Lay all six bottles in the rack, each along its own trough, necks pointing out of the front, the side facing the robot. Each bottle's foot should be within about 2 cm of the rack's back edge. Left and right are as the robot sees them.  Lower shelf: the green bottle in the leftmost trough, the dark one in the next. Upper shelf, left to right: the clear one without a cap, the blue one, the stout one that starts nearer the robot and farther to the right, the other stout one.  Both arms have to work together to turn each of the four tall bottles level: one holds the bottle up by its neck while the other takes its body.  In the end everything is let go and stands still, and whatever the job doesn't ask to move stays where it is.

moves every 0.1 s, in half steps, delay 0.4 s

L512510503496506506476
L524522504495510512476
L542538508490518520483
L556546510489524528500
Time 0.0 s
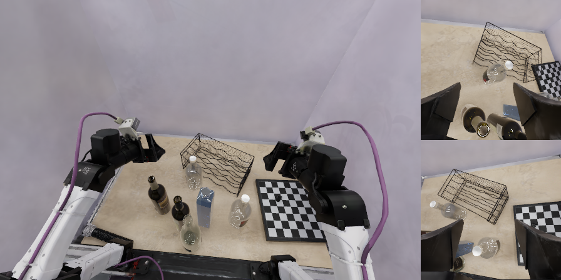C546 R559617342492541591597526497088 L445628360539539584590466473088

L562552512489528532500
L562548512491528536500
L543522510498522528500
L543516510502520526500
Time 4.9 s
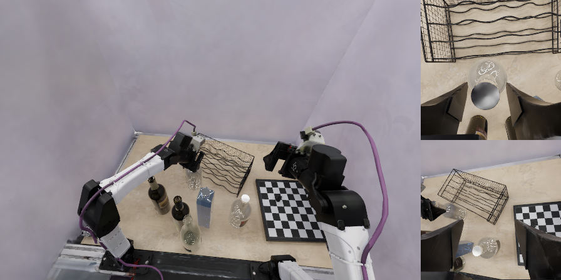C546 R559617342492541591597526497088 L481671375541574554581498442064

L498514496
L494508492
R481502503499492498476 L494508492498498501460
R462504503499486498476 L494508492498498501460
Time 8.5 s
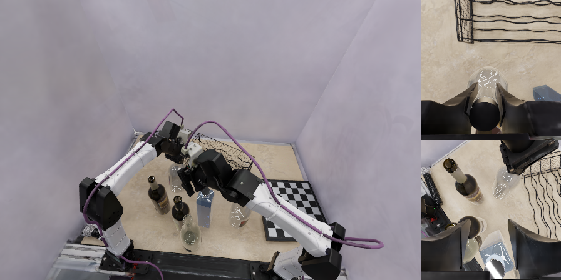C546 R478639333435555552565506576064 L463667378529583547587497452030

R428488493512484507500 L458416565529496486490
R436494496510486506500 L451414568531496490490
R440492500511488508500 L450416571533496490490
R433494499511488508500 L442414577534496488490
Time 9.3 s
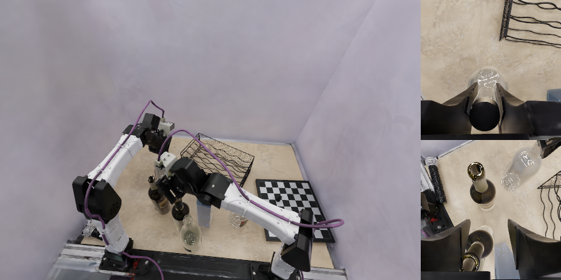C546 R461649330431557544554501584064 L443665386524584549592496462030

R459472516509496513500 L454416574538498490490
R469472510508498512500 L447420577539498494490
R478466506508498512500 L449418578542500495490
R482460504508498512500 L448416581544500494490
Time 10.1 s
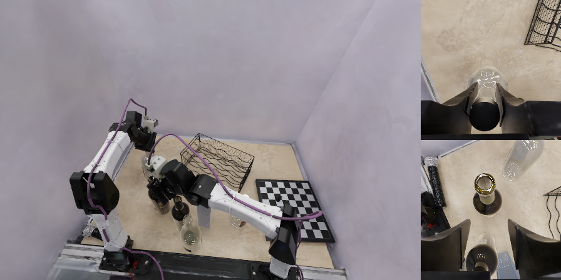C546 R453654332430558542551499586064 L423669394519584550596495472030

R493494499 L478412569543502497490
R498504496 L480412568543502497490
R501506497 L482410564543504497490
R502504499 L490418561540504496490
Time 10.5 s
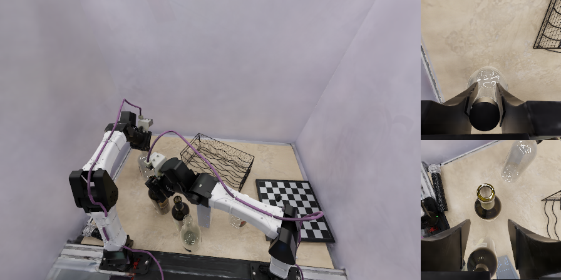C546 R451650333427553544551499586064 L417671396518583552597495475030

R502504499 L495426558538506497490
R502504499 L499434556537506498490
R502504499 L501436553536506496490
R502504499 L500438549534506497490
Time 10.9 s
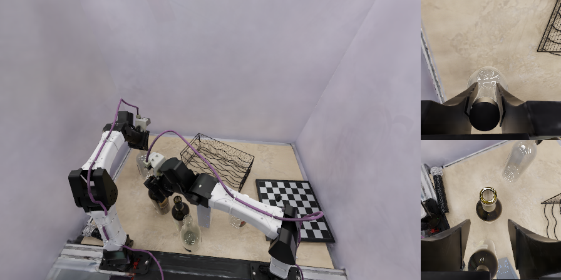C546 R450649332427552544551499586064 L414671398517582554597495476030

R502504499 L500436547534506497490
R502504499 L499430547534506497490
R502504499 L500428549534504497490
R502504499 L500424549534504497490
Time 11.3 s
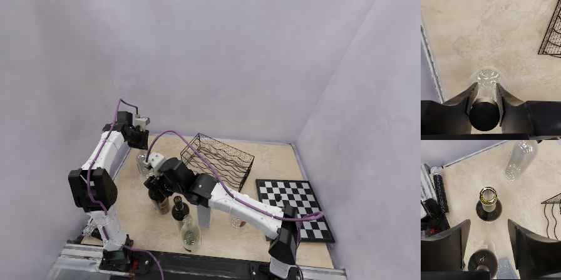C546 R450649332427552544551499586064 L413670399517581556597496476030

R502504499 L499426547534504497490
R502504499 L499430543530504498490
R502504499 L498436537527502500490
R502504499 L498444528523502502490
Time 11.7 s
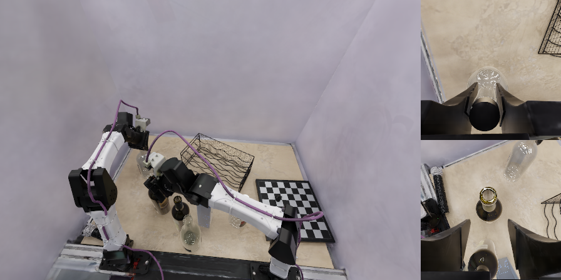C546 R450649332427552544551499586064 L413672400518581556597495475030

R502504499 L500462518516500501490
R502504499 L501478506507500501490
R502504499 L501486497
R502504499 L501488493
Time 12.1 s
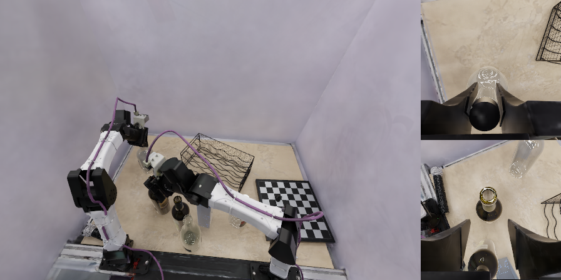C546 R450649332427552544551499586064 L413667404520575562596496474030

R502504499 L501492493
L500496491
L500496491
R502504499 L501496493
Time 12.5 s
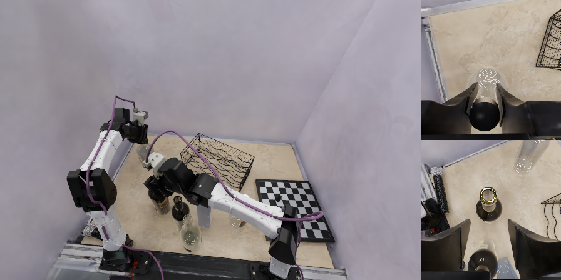C546 R450649332427552544551499586064 L413664406520572566596497473030

L500498496
hold
hold
L501504502
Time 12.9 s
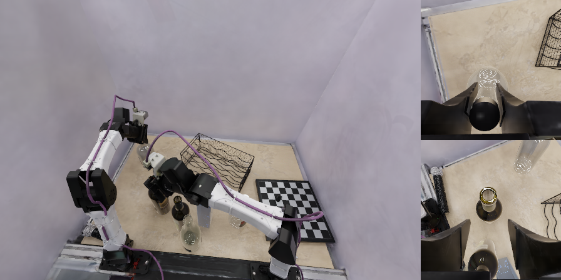C546 R450649332427552544551499586064 L413663406520572566596497473030

L500504500
L501504502
L498504501
L498504501
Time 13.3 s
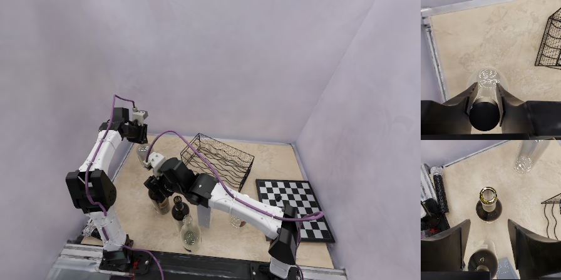C546 R450649332427552544551499586064 L413663405520572566596497473030

L498504501
L498504501
R481512511 L500518504
R461524521 L501534506
R446534531 L502546508496500502490
R435526536503500505500 L500558509
R439502534505500511500 L499560507494500501490
R445480534508500516500 L502562508494500501490
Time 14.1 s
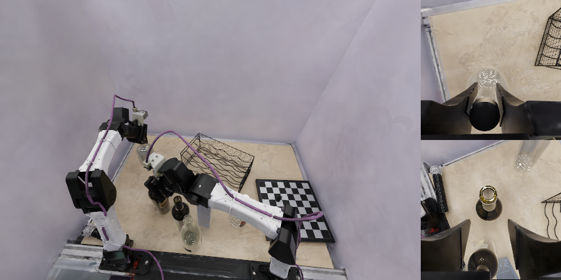C546 R450651332427553543551499586064 L413663405520572566596497473030

R452462530509500518500 L502560508494500501490
R461460526509500518500 L503562510494500501490
R472460520508500516500 L504556507494500501490
R479462517507500514500 L503552505493500499490
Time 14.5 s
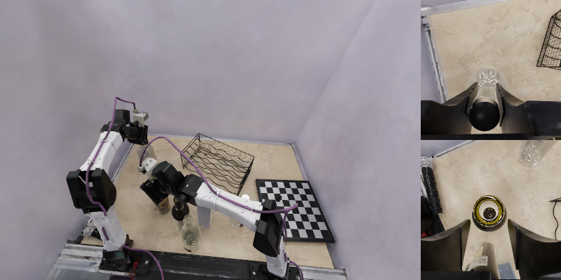C546 R444663336431559541550498586064 L413665406520572566596498473030

R486460513506500513500 L503550505493500499490
R492458511506500513500 L504548503493500499490
R492458511508500512460 L504550503491500500526
R492458511508500512460 L504550503491500500526
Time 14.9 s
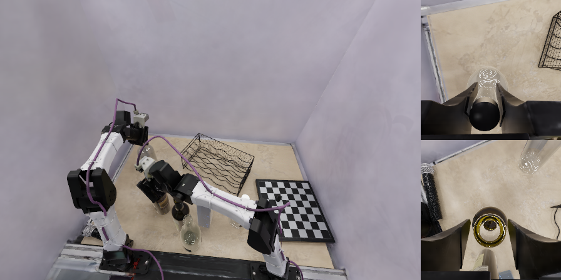C546 R440663337430557542550499586064 L413667406520572566596498473030

R492458511508500512460 L503546501491500500525
R495466507504500509466 L505554487484500499500
R495466507504500509466 L503566474477500498500
R495466507504500509466 L503564470475500499500
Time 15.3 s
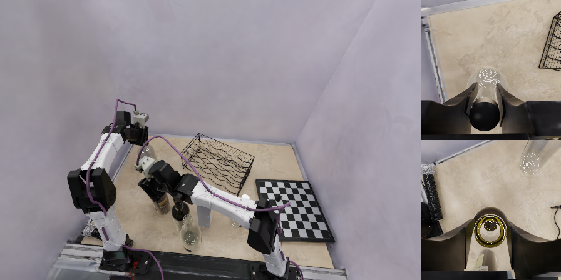C546 R440662338429556542550499586044 L413667408520570568596499473041

R495466507504500509490 L501552475478500500500
R495466507504500509490 L501540479481500498500
R495468507504500509490 L499534485486500498500
R494468505504500509490 L499520489491500500500
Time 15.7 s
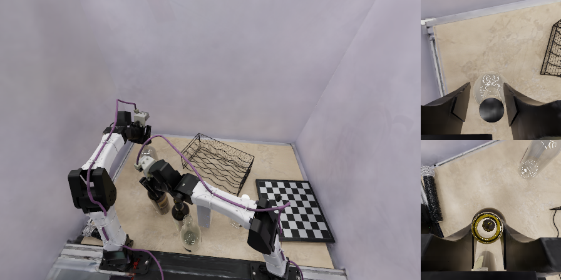C546 R439662338429556542550498586035 L413666410520567571596500473055

R493468504504500509490 L498506496
R493468504504500509490 L496488493
R494470505504502509490 L495476489
R495458507504502509490 L490460476
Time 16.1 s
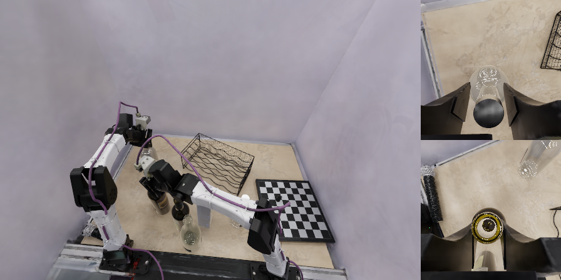C546 R439662338429556542550499587035 L414673407520573565596497473055

R494452505504502507490 L485440465
R495430504504502507490 L483416451507500501500
R497420504 L479390439512500501500
R504442507500494500490 L477388431507496496533
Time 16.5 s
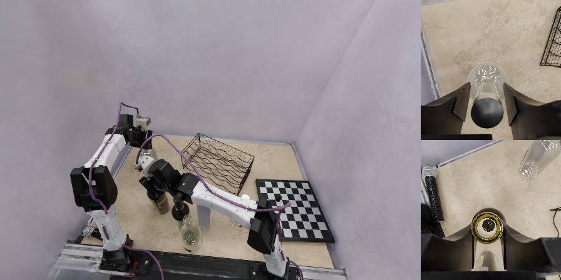C546 R439661338428555542550499587035 L414674406521575563596496473055

R511472513496486493490 L483402428503490492533
R517516516496474487490 L493428427492484484524
R523544524494466483490 L501448428487478478500
R523558524494460483490 L506458430482472473500
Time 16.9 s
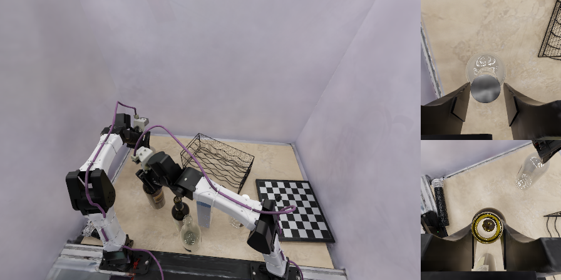C546 R438646338424549544550499587035 L412669399520577560597495474059

R519556522496456487490 L508460429480468472500
R512546510496456493490 L514462433479464470500
R507538501498458496490 L517466434479464470500
R500526491497466499490 L521468438479462470500
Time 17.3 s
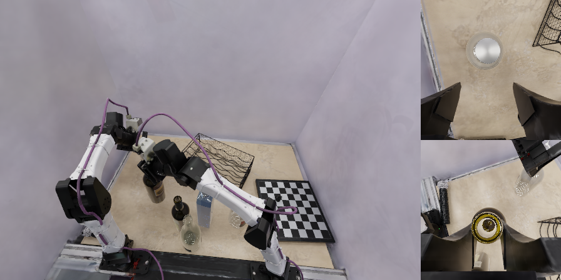C546 R441641342421549537541499591035 L410665389519581555598489482087

R492522484497476499490 L524470439477462471500
R488520479496482500490 L526476440474460470500
R487520482496488500490 L529482441473460471500
R488520486495490498490 L530486443472460469500
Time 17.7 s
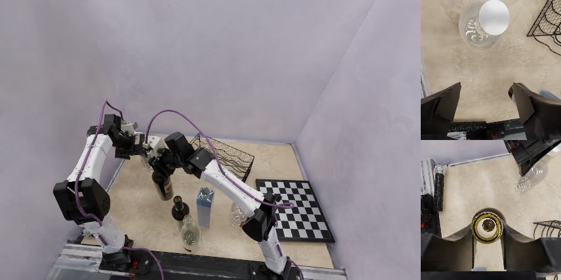C546 R446646348419553525528498596035 L412666380521587545597476501087

R489522487495492498490 L532490442470460470500
R490522489496494497490 L534494441469460468500
R494516492496496497490 L535496440465460470500
R496510493 L537494444465460470500
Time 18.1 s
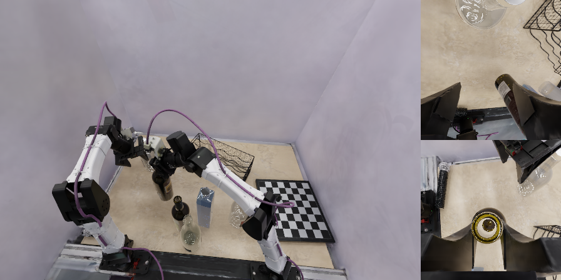C546 R446646347417552520522498597035 L415667373523590536593468519087

R497506495 L536492447465460470500
R500506496 L537494448465460470500
R501504497 L540494449464460471500
L539492452464460471500
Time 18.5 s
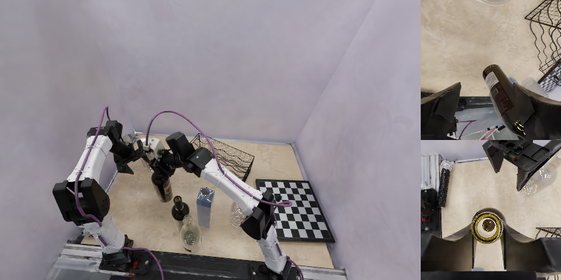C546 R445648346417553517520499598035 L419669366529593524582463543087

L540490454464460471500
R502504499 L541488456461460470500
L539488457461460470500
L538484459461460470500
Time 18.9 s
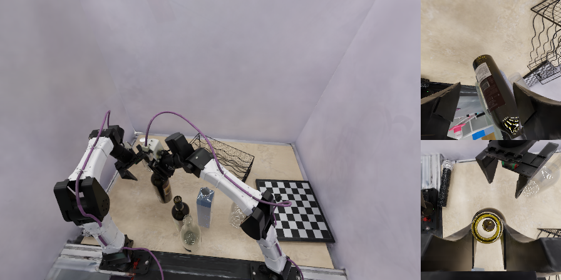C546 R444648346417553516519500598035 L424671360536592514569464563087

L539486461459460471500
L538484464459460471500
L535482467460462473500
L527480473468470476500
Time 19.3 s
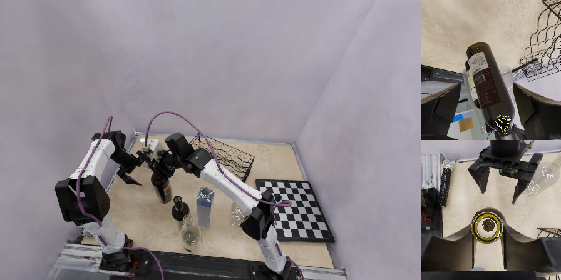C546 R445648346417553516519500598035 L428673355544590505553470579087

L524478477471472476500
L523480478472474478500
L522482476470474479500
L523482475467474478500
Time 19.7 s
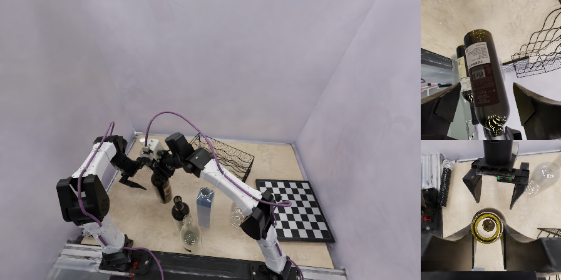C546 R445648346417553516519500598035 L433674351552585497537480591087

L523480478467474478500
L520480481475480481500
L514480484481486485500
L510482488488490488500
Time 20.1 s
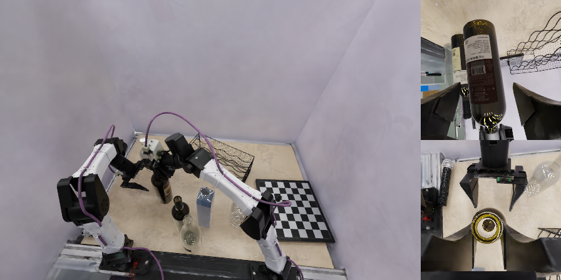C546 R445649345417553516519500598035 L435674350558581494527488596087

L507482488488492490500
L505482488489492492500
L505484488489494492500
L505486488492494493500
